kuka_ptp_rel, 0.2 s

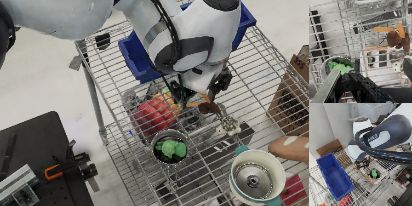R joints 29 43 -17 -96 19 136 97, 655 165 101, -1 3 -100, 100 -8 -2, 71. Camera 365 -259 904, 20 49 -85, 92 -39 0

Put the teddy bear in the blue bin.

PTP_REL {A1 0.37, A2 1.90, A3 -0.86, A4 3.59, A5 0.59, A6 -2.12, A7 5.30}
GRIP(70.8)
